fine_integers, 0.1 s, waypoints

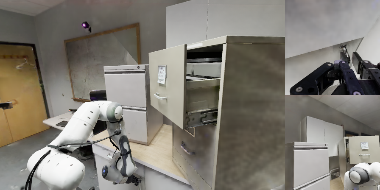R 516 -14 -184, 69 -24 -68, -32 -95 0, 18. Camera -199 -550 689, 82 53 -22, 54 -84 -4
51602,-1385,-18391,27273,-4462,11892,1752

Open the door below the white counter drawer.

51335,-1357,-18597,27215,-4594,11877,39
